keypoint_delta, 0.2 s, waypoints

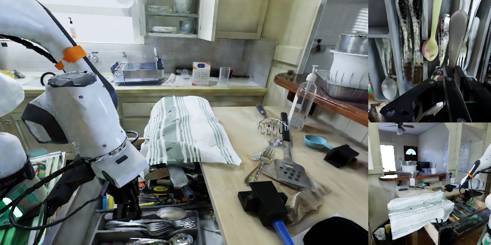R -103 408 295, 19 98 3, -5 -2 100, 10. Camera 370, 2 45 89, 100 -4 0

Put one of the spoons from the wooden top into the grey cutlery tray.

R494575497500499503501500484
